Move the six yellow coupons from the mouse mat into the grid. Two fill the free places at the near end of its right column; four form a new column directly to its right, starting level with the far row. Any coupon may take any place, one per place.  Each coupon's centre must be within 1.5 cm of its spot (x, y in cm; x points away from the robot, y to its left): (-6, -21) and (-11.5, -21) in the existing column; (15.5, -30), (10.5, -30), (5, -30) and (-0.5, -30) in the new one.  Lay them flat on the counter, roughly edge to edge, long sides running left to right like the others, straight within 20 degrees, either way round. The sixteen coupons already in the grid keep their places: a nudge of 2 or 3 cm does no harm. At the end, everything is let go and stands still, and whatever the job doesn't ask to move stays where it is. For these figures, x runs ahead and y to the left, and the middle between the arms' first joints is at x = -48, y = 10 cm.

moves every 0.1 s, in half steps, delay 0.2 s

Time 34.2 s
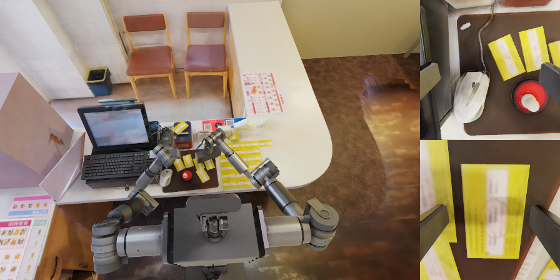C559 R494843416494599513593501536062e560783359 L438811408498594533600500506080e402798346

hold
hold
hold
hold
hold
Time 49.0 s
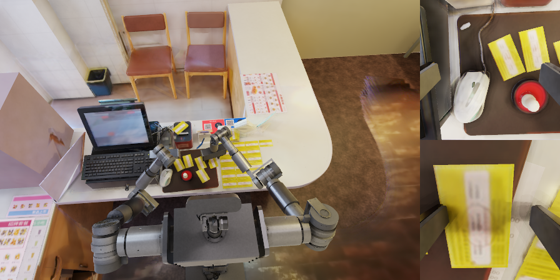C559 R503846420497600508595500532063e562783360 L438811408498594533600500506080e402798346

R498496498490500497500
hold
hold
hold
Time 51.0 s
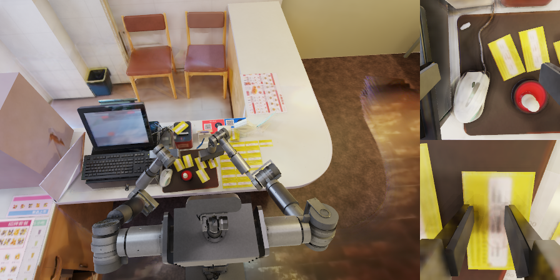C559 R498845420495599513594501534023e561785359 L438811408498594533600500506080e402798346

R500506500
R500504500
R500504500
R500506498
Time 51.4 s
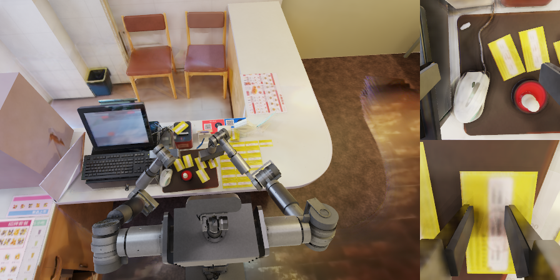C559 R498846420494599513594501534023e562786358 L438811408498594533600500506080e402798346

R500500500
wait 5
R506502498
R512502499
R514504501
R512504501
R512502501
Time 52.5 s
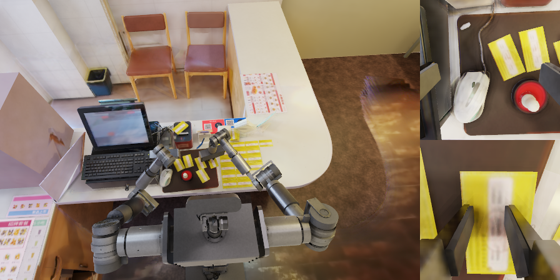C559 R499846420494599514594501534023e562786358 L438811408498594533600500506080e402798346

R508502500
R504490498
R502478498
R498486500494500498540
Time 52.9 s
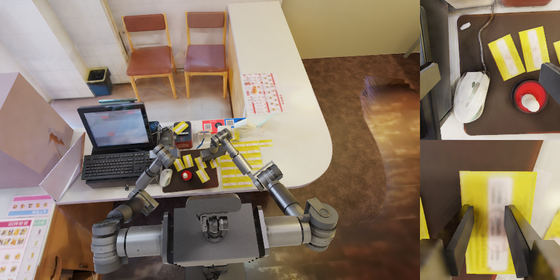C559 R502846420495599513594501534023e563786359 L438811408498594533600500506080e402798346

R496496498488500495540
R496496498486500495519
R494496496486500495500
R496496498488500495500
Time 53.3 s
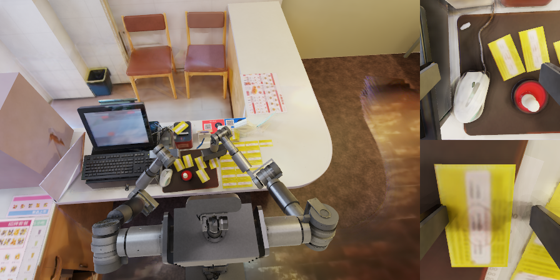C559 R503846419498600506594500533063e562783360 L438811408498594533600500506080e402798346

R496496500
R498496500
hold
hold
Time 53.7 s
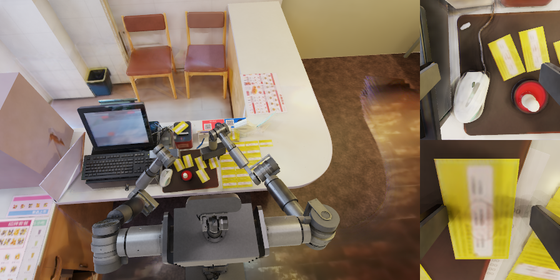C559 R503845419501600499595499533063e558777363 L438811408498594533600500506080e402798346

hold
hold
R498502500
R496502500
R496504498
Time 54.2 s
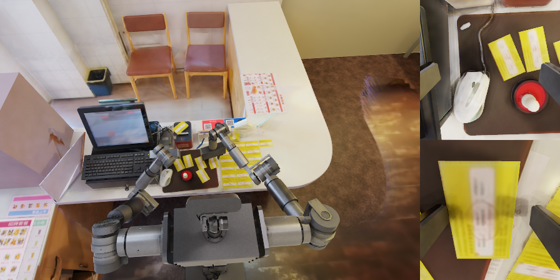C559 R503845419501600500594500533063e558777363 L438811408498594533600500506080e402798346

R496504498
R498504500
R496504500
R496504498
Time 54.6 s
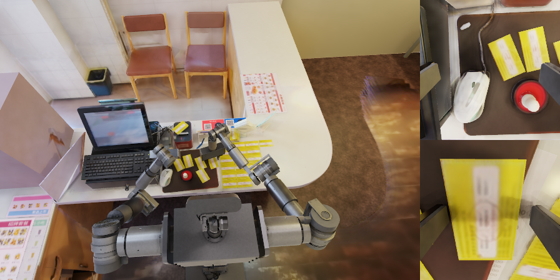C559 R502846418500600499594500533063e558777363 L438811408498594533600500506080e402798346

R496504498
R498504500
R498504500
R498506500
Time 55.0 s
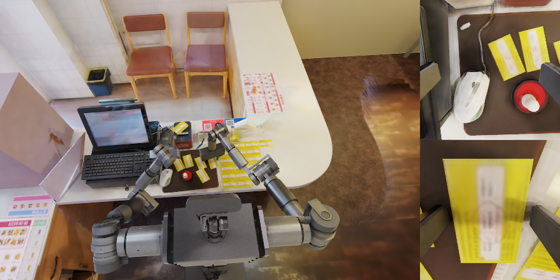C559 R501846418500600499594500533063e557777362 L438811408498594533600500506080e402798346

R500500500
R500500500
hold
hold
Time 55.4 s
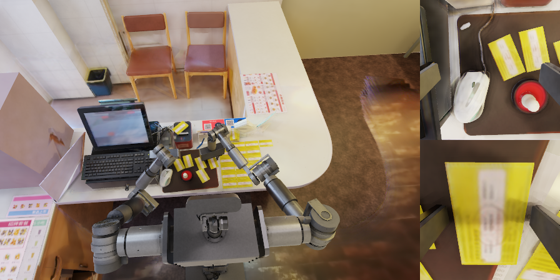C559 R501846418500600500594500533063e557777362 L438811408498594533600500506080e402798346

R500502500
R500504500
R500506500
R500506500
R500500500
R500500500
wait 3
R500502500
R500502500500500500482
R500502500500500500483
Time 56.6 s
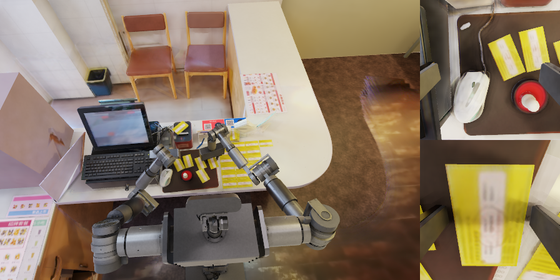C559 R501846419500600500594500533063e557776363 L438811408498594533600500506080e402798346

R500502500500500500494
R500502500500500500494
R500502500500500500495
R498468500500500500505
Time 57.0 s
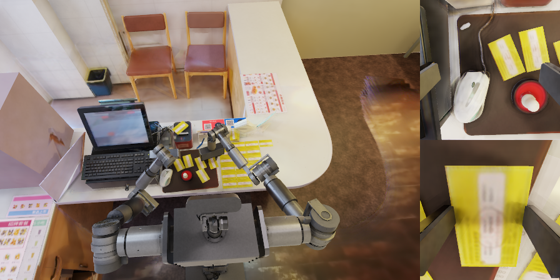C559 R501846419500600500594500533051e557776363 L438811408498594533600500506080e402798346

R500434500
R500422502
R498422504
R498454504
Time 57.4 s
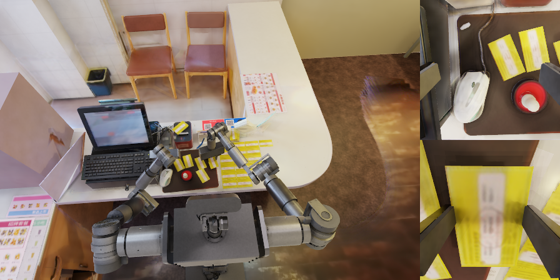C559 R501839417501600499594500534051e557775363 L438811408498594533600500506080e402798346

R498486504
hold
hold
hold
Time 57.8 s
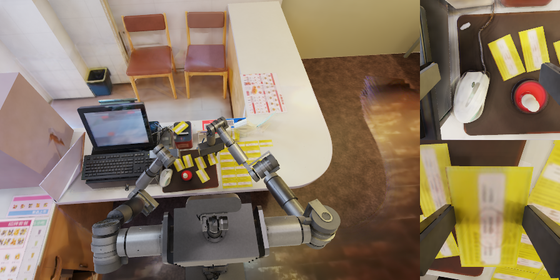C559 R500830418500600500594500534051e557772365 L438811408498594533600500506080e402798346

R506502504500504500500e504502500
R521504513500516502500e514508503
R545508525498532504500e526516506
R568512536498548504500e540522506
R592516544496562504500e552526507
